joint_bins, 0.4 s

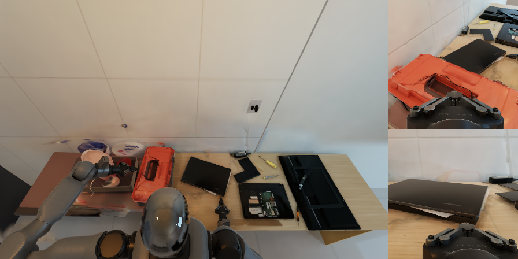R joints -100 40 6 116 31 21 42, 351 -292 15, 95 -7 -30, -8 -100 -1, 0. L joints 147 -3 -118 -110 -60 24 52, 435 249 275, 37 -70 -61, -89 -45 -2, 0. Camera -126 -61 1269, 67 -3 -74, -2 -100 3

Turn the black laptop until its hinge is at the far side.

128 128 128 128 128 128 128 0 111 217 123 156 168 149 165 0
